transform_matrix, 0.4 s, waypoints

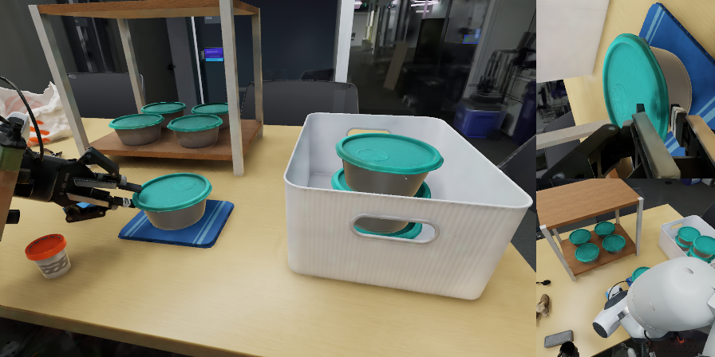R 386 158 76, 76 -44 -47, -41 23 -88, 28. Camera 174 -316 338, 71 54 -46, 59 -80 -2
matrix: -0.498 -0.415 0.762 0.386 -0.867 0.229 -0.442 0.158 0.009 -0.881 -0.474 0.076; gripper: 0.028

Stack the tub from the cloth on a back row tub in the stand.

matrix: -0.501 -0.417 0.758 0.388 -0.865 0.241 -0.440 0.160 0.000 -0.876 -0.481 0.073
